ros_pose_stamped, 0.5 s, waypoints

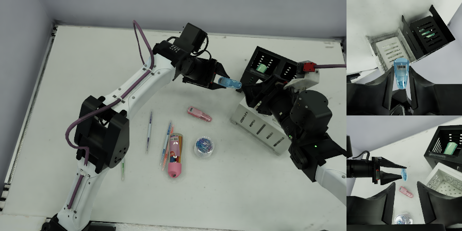R 398 -148 211, 91 32 -26, 15 -84 -52, 45. L 458 -77 139, 21 -60 -77, 85 -27 45, 26. Camera 20 51 845, 41 2 -91, 6 -100 1
right_pose: {position: {x: 0.3983, y: -0.1480, z: 0.2107}, orientation: {x: -0.790, y: 0.090, z: -0.546, w: 0.265}}
right_gripper: {position: 0.0450}
left_pose: {position: {x: 0.4577, y: -0.0771, z: 0.1391}, orientation: {x: 0.793, y: 0.505, z: -0.077, w: 0.332}}
left_gripper: {position: 0.0265}

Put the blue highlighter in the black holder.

right_pose: {position: {x: 0.3970, y: -0.1461, z: 0.2192}, orientation: {x: -0.779, y: 0.091, z: -0.554, w: 0.280}}
right_gripper: {position: 0.0459}
left_pose: {position: {x: 0.4715, y: -0.0867, z: 0.1762}, orientation: {x: 0.764, y: 0.519, z: -0.072, w: 0.376}}
left_gripper: {position: 0.0000}
